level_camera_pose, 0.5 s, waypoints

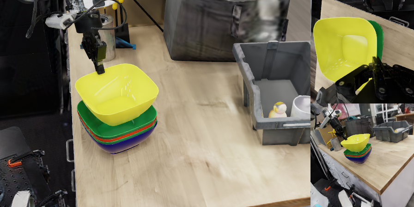R -160 660 1009, 19 93 -31, -50 37 79, 3. Camera 856, 0 61 79, 100 0 0
R460665502519593469450537579003

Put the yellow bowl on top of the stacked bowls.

R459665502520593469451537579000
